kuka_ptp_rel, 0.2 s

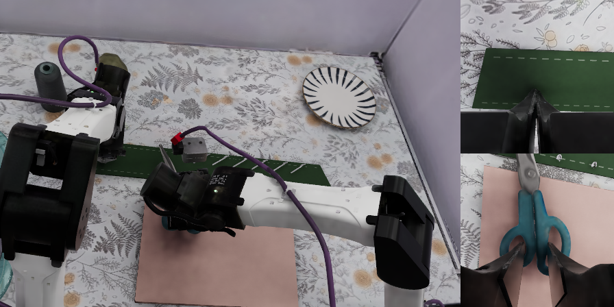R joints 63 119 90 -42 31 54, 260 66 57, 59 1 -81, 6 -100 3, 28. L joints -14 113 75 -28 -4 -7, 409 215 20, 40 -3 -92, -9 -100 -1, 0. Camera -112 203 858, 52 -25 -82, -13 -97 22

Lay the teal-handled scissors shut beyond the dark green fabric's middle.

R: PTP_REL {A1 -2.76, A2 1.05, A3 2.29, A4 -0.70, A5 -0.54, A6 -0.92}
R: GRIP(0.0)
